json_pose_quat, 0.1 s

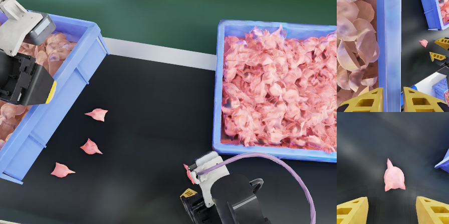R 229 -44 31, 54 44 -72, 63 -78 0, 44. L 286 223 234, 18 -46 -87, -28 -87 41, 14. Camera 57 -9 800, 37 7 -93, 18 -98 0
{"right": {"position": [0.229, -0.044, 0.031], "rotation": [0.125, -0.874, -0.309, -0.354], "gripper": 0.044}, "left": {"position": [0.286, 0.223, 0.234], "rotation": [0.227, 0.959, -0.117, 0.120], "gripper": 0.014}}

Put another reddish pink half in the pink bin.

{"right": {"position": [0.231, -0.043, 0.034], "rotation": [0.126, -0.874, -0.298, -0.363], "gripper": 0.045}, "left": {"position": [0.287, 0.222, 0.235], "rotation": [0.232, 0.958, -0.117, 0.122], "gripper": 0.000}}
